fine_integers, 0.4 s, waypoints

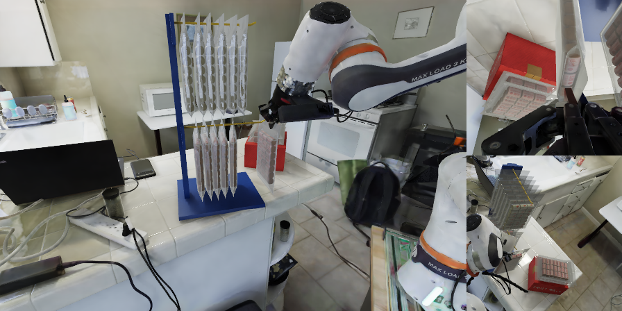R 499 9 260, 43 -44 -79, 71 70 0, 5. Camera 264 652 466, 46 -78 -42, -86 -51 0
49949,871,25999,9637,23181,-3342,485

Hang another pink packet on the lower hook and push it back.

50361,346,26876,9510,22863,-3488,12
